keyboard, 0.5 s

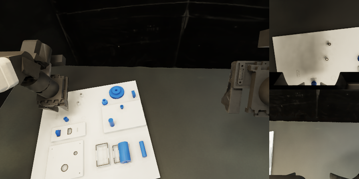R 238 322 196, 3 68 73, 100 0 -4, 73. L -270 474 272, -3 95 30, 100 1 7, 33. Camera 539, -3 80 60, 100 3 0

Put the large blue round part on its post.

L> d51 r4 w34 i3 e3 z5
